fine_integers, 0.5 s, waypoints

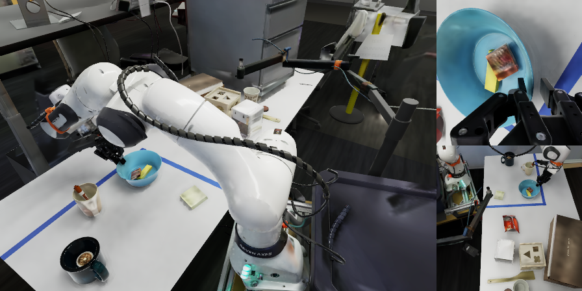R 262 590 62, 4 -45 -89, -6 89 -45, 26. Camera -412 -4 797, 75 20 -63, 26 -97 0
26195,58990,6209,-1108,30337,-7217,2620

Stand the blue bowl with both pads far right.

25872,60974,15209,-1118,30307,-7380,2614
